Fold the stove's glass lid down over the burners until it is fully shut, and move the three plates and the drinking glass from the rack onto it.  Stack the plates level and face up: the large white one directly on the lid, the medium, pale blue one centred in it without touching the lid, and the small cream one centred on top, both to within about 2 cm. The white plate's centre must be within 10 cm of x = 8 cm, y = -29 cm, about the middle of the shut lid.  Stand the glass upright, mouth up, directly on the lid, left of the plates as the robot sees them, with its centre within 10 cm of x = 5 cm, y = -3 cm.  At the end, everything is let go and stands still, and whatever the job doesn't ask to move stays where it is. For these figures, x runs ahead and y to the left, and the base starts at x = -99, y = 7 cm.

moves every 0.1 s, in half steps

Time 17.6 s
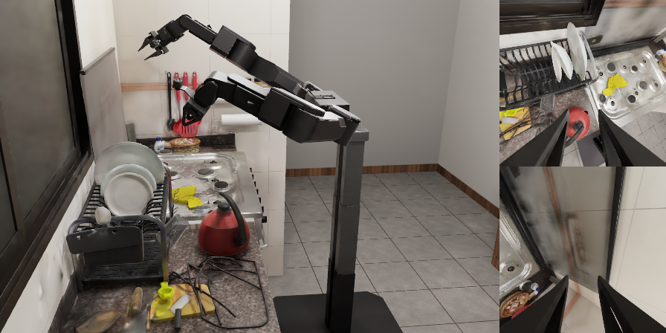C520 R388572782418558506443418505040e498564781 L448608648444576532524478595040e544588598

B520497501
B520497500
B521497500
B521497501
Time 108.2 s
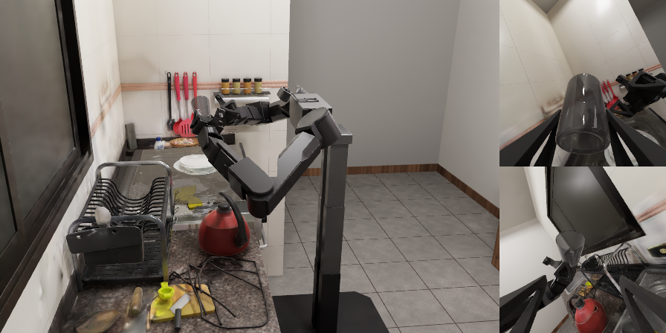C520 R464625745446473421426560530099e518645856 L457617713476456586580540544060e510650607

R500478480488496497500 L483518529501506506500
R502482482488496497500 L483516527499504506500
R501484488492498497500 L484518521500502502500
R501486488492496497500 L486516517500502502500
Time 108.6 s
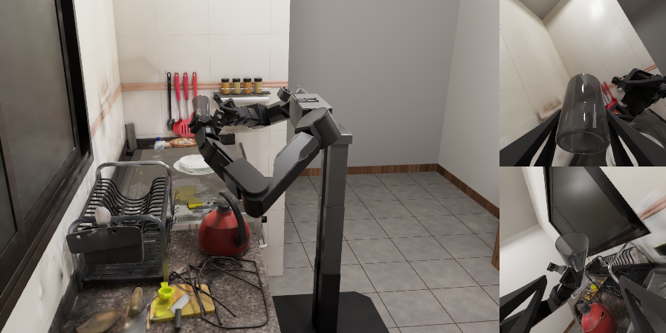C520 R463624743445471422428565526099e514649853 L457617717481454587580544541060e506651611

R503482488492496497500 L488516519500502502500
R499486488492498497500 L486516521500502504500
R501484490 L486516517
R503490492 L487514511
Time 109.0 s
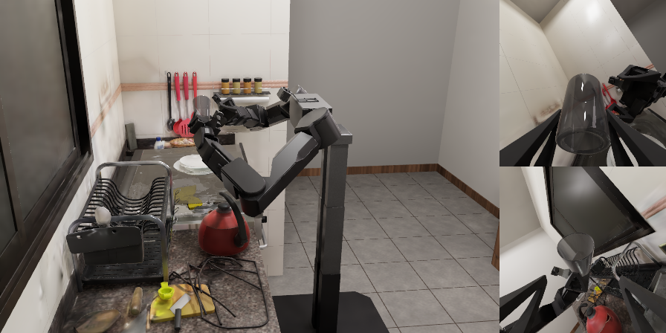C520 R463622741446469422429567523099e512650851 L456618720484453587579546539060e504652613

R502492498 L489512505
R502492498 L489512505
R502494498 L489512505
R502494498 L489512505
R502496498 L492510503
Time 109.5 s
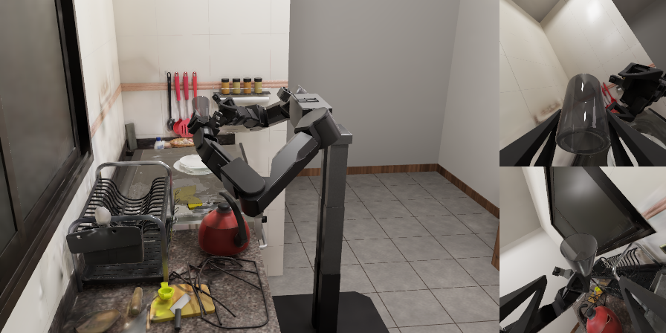C520 R463622741446469422429566523099e511650851 L455619720484453587579546540060e504652613

R502496498 L496508504
L498504502
hold
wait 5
R489496487500502498500
